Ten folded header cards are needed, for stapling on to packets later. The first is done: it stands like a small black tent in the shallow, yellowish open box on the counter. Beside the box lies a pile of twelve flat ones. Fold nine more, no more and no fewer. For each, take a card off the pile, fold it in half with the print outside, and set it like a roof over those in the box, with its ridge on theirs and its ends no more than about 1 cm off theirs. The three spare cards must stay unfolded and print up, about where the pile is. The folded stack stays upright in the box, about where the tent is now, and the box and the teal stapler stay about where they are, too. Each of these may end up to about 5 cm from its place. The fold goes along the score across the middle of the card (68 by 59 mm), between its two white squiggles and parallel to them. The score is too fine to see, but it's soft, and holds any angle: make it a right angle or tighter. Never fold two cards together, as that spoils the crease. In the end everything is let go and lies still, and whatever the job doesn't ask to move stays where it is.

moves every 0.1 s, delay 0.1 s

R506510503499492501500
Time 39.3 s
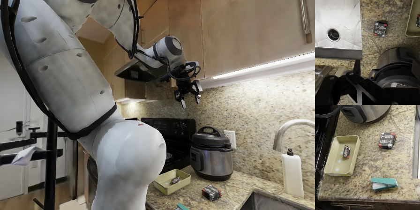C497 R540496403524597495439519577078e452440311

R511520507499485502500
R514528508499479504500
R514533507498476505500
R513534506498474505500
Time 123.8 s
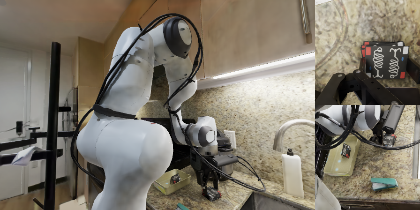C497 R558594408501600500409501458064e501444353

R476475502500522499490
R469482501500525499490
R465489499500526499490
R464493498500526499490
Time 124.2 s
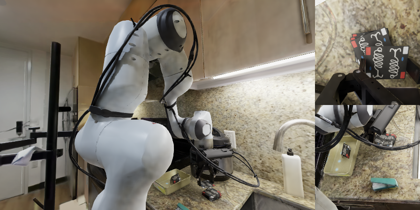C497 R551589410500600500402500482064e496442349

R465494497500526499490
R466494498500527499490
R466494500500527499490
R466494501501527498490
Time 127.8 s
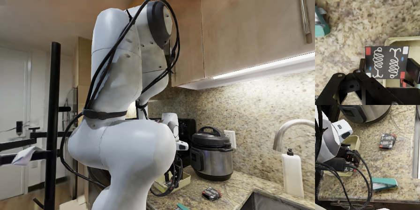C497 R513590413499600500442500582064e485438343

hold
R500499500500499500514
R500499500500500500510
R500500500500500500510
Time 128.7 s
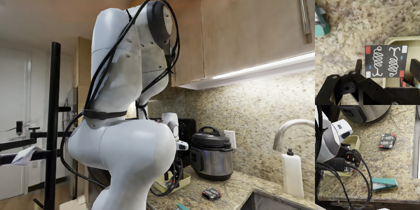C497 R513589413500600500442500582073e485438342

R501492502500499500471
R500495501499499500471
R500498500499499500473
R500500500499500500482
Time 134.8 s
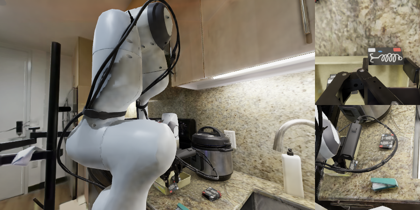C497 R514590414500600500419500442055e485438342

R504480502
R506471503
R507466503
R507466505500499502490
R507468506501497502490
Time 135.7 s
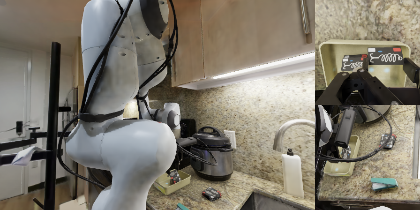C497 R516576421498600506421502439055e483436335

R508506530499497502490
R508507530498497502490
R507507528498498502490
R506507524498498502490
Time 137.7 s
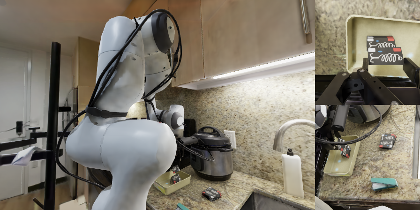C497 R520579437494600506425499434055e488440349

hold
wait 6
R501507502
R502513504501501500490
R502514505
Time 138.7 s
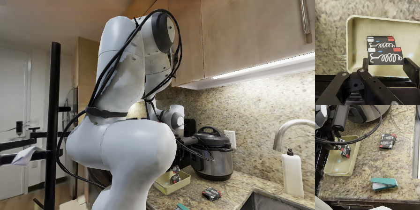C497 R520579437493600506425499434055e488440350

R503519505
R503520505
R503520505
R503518504
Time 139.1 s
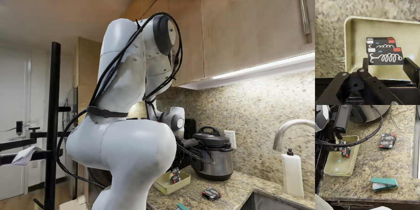C497 R520583437493600506424498434055e489441352

R502517503
R502515502
R501514501
R501513499
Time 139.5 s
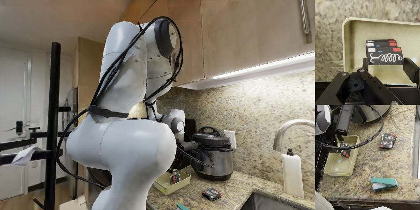C497 R520586437492600506424498434055e489442354

R501511499
R501509500
R502507501
R502506501
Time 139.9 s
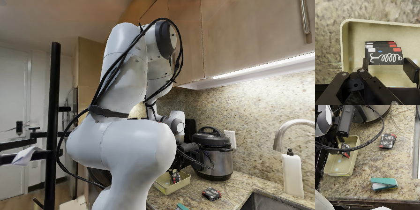C497 R520587436492600506424498434055e490442355

R502506501
R502506501
R501506501
R500504501
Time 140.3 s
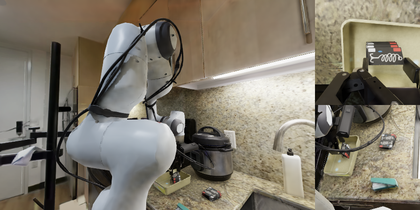C497 R520588436493600507424500435055e490443355

R500502501
hold
hold
hold
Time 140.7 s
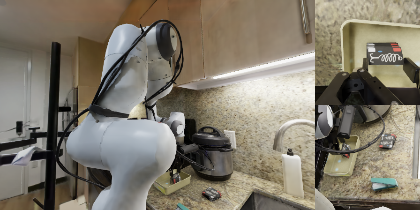C497 R520589436494600507424500435055e490443356

R500499500500500500514
R500499500500500500510
R500499500500500500510
hold
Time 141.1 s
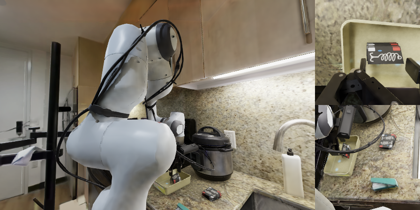C497 R520589436494600507424500435065e490443356

R500487500
R500475500
R509474492500500499513
R518476483498501499513
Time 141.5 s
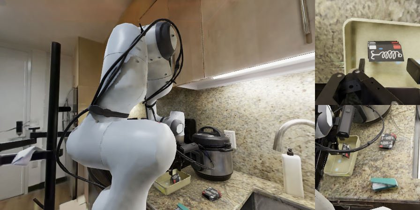C497 R521586437494599509424501435067e490442354

R530484472497501499511
R538491464496501498500
R535495465496500498500
R534498464495500498500
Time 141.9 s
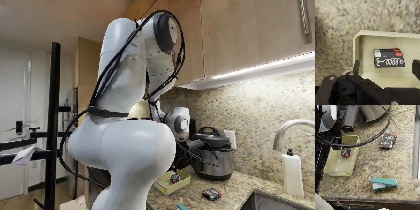C497 R530582432495599509423502437078e490441350

R533498465495500498500
R529498468496500498500
R531502467496500498500
R532506466496500498500
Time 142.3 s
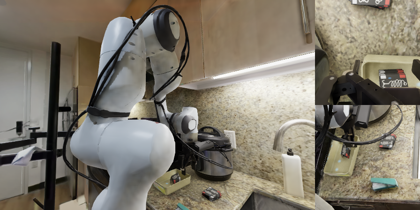C497 R540583424496600507422501438078e492440348

R529507469496500498500
R531511470496500498500
R532515471496500497500
R530517474496500497500
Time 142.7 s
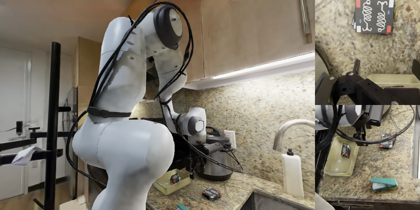C497 R549586415497600505420501439078e495441348

R527521478497500497500
R521522483497499497500
R517521487497499498500
R514519489497499498500
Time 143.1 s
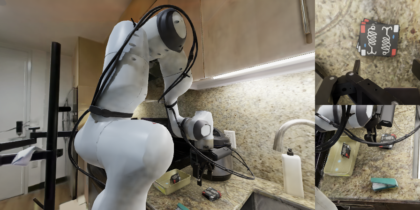C497 R554591410499600503420501440078e498443351

R513516491497499498500
R512511494
R511509495
R512508496498500498500
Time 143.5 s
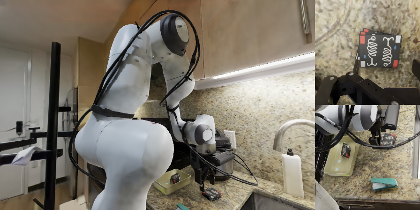C497 R555594409499600503420501440078e500444353

R512509496498500498500
R512510495497500498500
R512509495497500498500
R511507497498500498500
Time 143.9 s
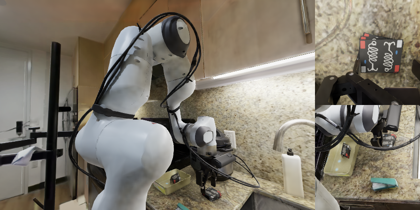C497 R557596408500600502420501441078e501445354

R510504498
R509503499
R508502499
R508501499
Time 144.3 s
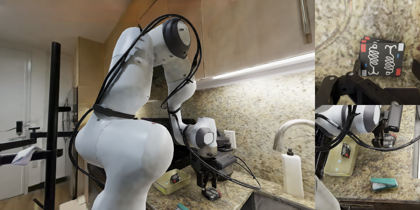C497 R557597407500600502420502441078e502445354

R507501499
R505501499
R502501500
hold
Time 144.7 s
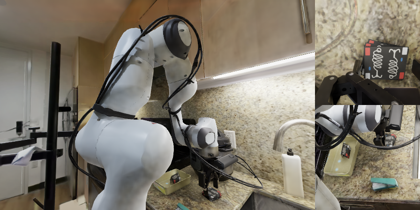C497 R559597407502600501420502440078e502446355

hold
hold
R498499500
R498499500
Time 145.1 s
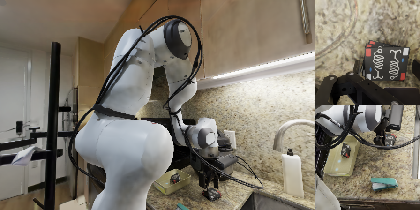C497 R559598407502600501420502441078e503446355

R498499500
R498499500
R498499500
R498499500
R498499500499500500482
R498499500499500500482
R498499500500500500484
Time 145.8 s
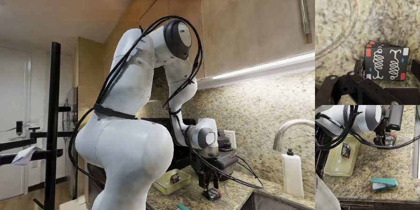C497 R559598407502600500420502441067e502446355

R499499500500500500493
hold
hold
R499490499
R498481499
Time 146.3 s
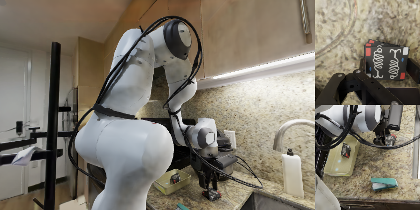C497 R559598407502600500420502440064e502445355

R493474500500508500490
R488470501501516500490
R479475501501522500490
R472482500501525500490
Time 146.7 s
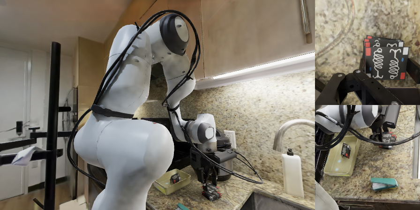C497 R556590409502600500411501454064e498443351

R467489498500527500490
R465494498500527500490
R466496498501528500490
R467496498501528500490
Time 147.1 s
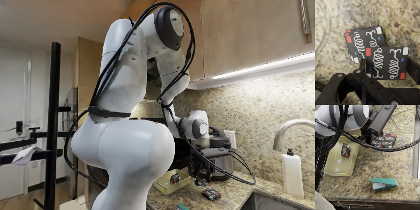C497 R548588410501600499403501477064e494441348

R468496498501528500490
R468496499501527500490
R467496500502527499490
R466496501502527499490
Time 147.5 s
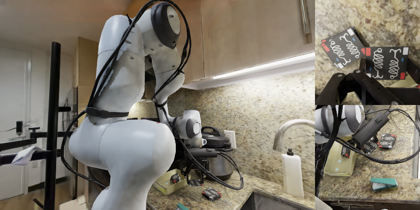C497 R539588410500600498400500506064e491439345

R466496501502527499490
R467496502502527499490
R467496502502528499490
R468496502502528499490
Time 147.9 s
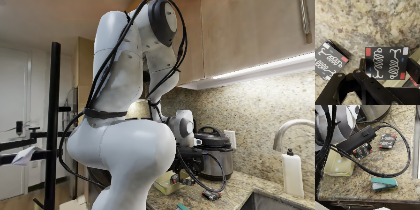C497 R529587411500600498406500534063e488438343

R468498502502527499490
R469500502502526499490
R477500501502519499490
R481503500502516498490
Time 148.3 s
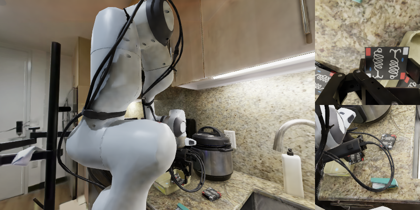C497 R520586412499600498418501558063e486438341

R484504500502515498490
R485505500502514499490
R486505500502512499490
R489504500503508499490
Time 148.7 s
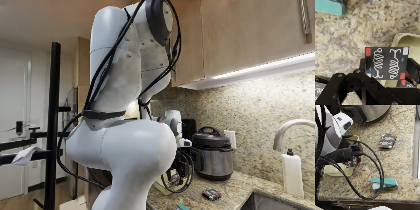C497 R516587412500600498428501569063e485437341

R491505501503509499490
R491506500502511499490
R490507500502514499490
R490508501502513499490
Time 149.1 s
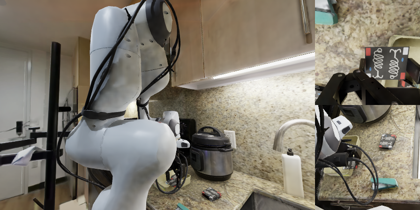C497 R514588412500600499436501577063e485437341

R493507501502509499490
R495506501501505500490
R497506500
R498506500
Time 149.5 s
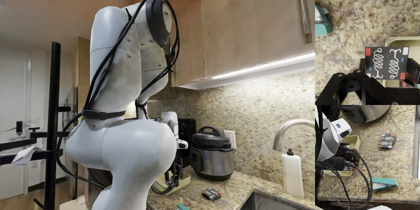C497 R513589413500600499442501581063e485437341

R498506500
R498505501
R498505501
R499503500
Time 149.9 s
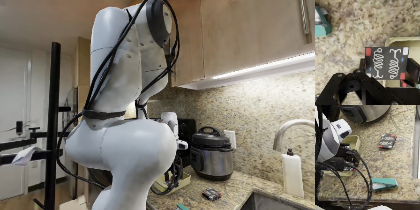C497 R512589413500600499442501581063e485438342

hold
hold
hold
hold
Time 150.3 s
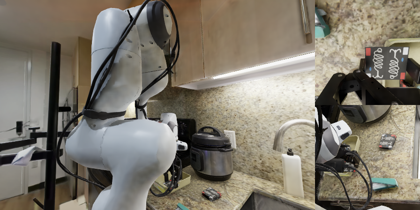C497 R512590413500600500442501581063e485438343

hold
hold
hold
R500499501
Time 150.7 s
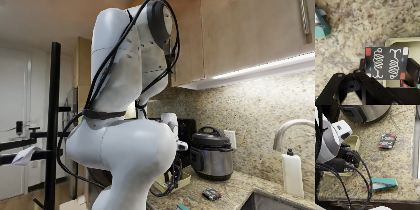C497 R512590413500600500443500582063e485438343

hold
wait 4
R500499501500499499514
R500499501500499499510
R500499501500499499510
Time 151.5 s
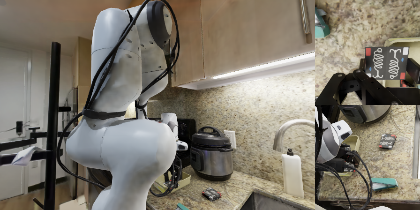C497 R512590413500600500442500582070e485438343

hold
R502495502
R503490503500500500500
R503490503
